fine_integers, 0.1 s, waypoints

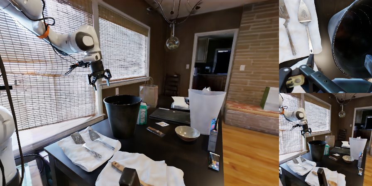R 473 177 371, 21 0 -98, 98 -1 21, 88. Camera 85 -525 510, 70 68 -21, 70 -71 1
47287,17726,37056,21145,20995,2259,8820

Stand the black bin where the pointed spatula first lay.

47442,17708,36907,21125,21036,2299,8784
